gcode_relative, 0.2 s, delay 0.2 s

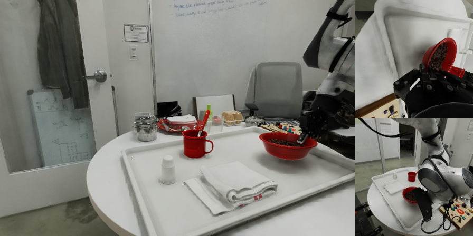R 462 -152 69, 8 56 -83, 20 80 56, 8. Camera 128 500 311, 85 -46 -25, -47 -88 -1

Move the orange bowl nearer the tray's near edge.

G91 G1 X-3.9 Y-0.2 Z-6.3 A-0.1 B0.1 C0.1 S0.1
